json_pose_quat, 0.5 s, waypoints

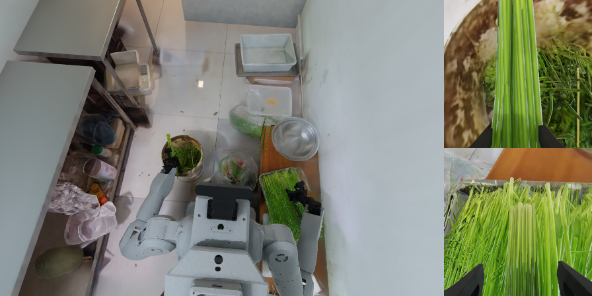R 295 -434 148, 60 37 -71, 41 -90 -12, 58. L 450 366 80, 56 17 -81, 31 -95 1, 31. Camera 57 7 1490, 34 1 -94, 8 -100 1
{"right": {"position": [0.295, -0.434, 0.148], "rotation": [0.136, -0.909, -0.174, -0.354], "gripper": 0.058}, "left": {"position": [0.450, 0.366, 0.080], "rotation": [0.043, -0.940, -0.152, -0.303], "gripper": 0.031}}

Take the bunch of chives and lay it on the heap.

{"right": {"position": [0.338, -0.415, 0.169], "rotation": [0.235, -0.884, -0.134, -0.381]}, "left": {"position": [0.449, 0.314, 0.128], "rotation": [-0.050, -0.935, -0.148, -0.317], "gripper": 0.025}}
